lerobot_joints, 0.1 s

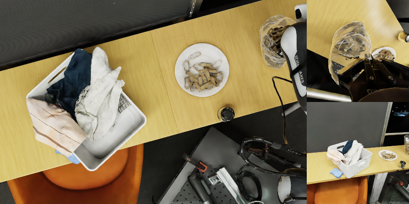R joints -66 45 2 -72 11 114 -72, 367 -637 192, 16 14 -98, -7 99 13, 9. Camera 546 -154 1315, 5 -5 -100, -80 -60 -1
{"j1.pos": -65.6, "j2.pos": 45.4, "j3.pos": 2.5, "j4.pos": -72.4, "j5.pos": 11.5, "j6.pos": 114.0, "j7.pos": -71.8, "grip.pos": 10}

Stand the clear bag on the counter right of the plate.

{"j1.pos": -65.7, "j2.pos": 46.0, "j3.pos": 2.7, "j4.pos": -71.7, "j5.pos": 11.3, "j6.pos": 114.1, "j7.pos": -73.2, "grip.pos": 6}
